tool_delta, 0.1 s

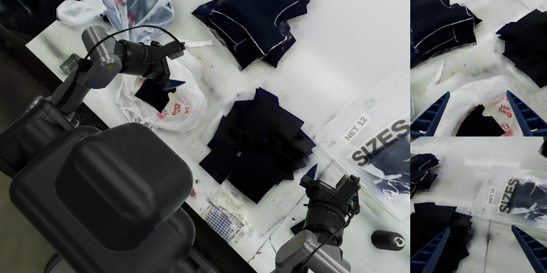R 356 919 117, 40 57 72, 87 3 -50, 101. L -87 953 465, 64 74 23, 28 5 -96, 91. Camera 1150, 0 97 25, 100 0 0

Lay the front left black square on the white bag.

L495535503493492512493
